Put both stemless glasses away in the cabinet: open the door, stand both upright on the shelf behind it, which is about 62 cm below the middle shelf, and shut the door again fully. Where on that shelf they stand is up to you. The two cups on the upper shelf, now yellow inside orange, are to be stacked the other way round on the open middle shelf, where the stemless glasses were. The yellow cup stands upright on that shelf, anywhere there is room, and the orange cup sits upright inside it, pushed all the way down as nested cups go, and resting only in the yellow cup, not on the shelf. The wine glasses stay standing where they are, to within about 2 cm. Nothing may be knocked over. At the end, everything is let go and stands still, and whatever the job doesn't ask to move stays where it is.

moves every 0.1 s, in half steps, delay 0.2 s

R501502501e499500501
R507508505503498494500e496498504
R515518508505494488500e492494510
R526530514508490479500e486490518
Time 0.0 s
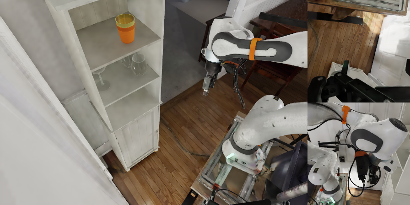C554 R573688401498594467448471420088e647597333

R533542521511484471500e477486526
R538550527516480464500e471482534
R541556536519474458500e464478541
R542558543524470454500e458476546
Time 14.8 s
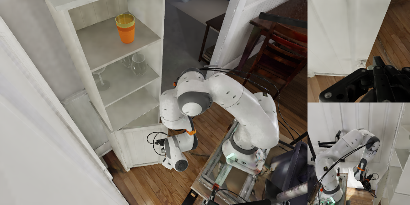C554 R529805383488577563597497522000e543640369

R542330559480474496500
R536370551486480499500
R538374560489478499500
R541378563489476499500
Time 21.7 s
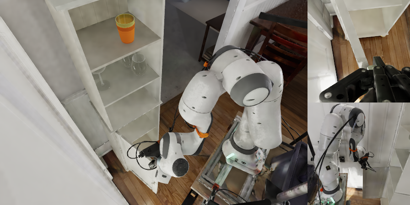C554 R505761341473588539585503552000e568605353

R505466523512504495500
R505420541518504500500
R507380556524504505500
R513354577529502511540
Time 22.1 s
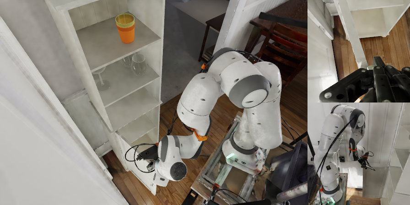C554 R503761340473587541585502552000e568605352

R523344597535502514540
R534386582526502508540
R536396594529502509540
R534404607531502510540
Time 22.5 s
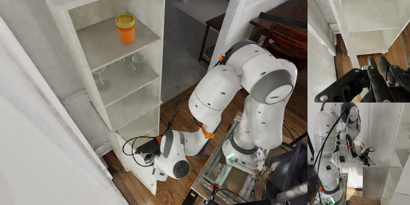C554 R500743348465579551585503553020e580598350

R525396626537500515540
R519388637540498518537
R517382641540498520525
R518380640539500522513
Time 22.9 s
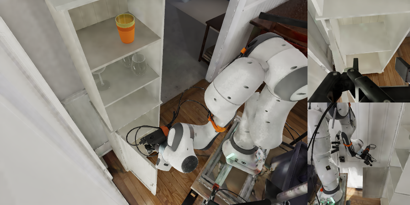C554 R501729361459568561584502554067e594592350

R520380636540500523500
R522380634540500523500
R519378628537502523500
R516374623536504522500
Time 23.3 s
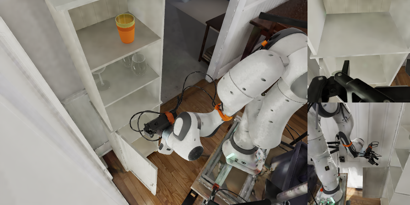C554 R500713380451549572582500557087e605590350

R511366614533510519500
R506360605530512519500
R499356595528518516500
R491352589526520511500
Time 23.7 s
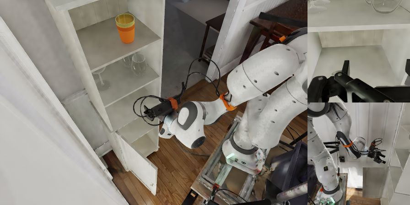C554 R500695397447531579583501556087e615589349

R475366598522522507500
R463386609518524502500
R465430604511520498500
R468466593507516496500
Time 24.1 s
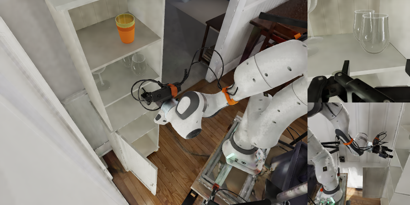C554 R497675408451516586587502549087e620589348

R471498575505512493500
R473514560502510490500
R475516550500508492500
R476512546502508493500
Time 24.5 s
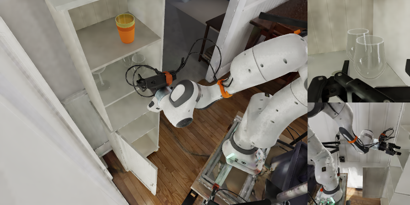C554 R494666419456512589590503544087e618589349

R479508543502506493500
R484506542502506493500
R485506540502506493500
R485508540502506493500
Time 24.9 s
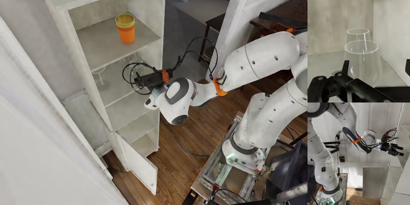C554 R492667423458513590591503542087e614589351

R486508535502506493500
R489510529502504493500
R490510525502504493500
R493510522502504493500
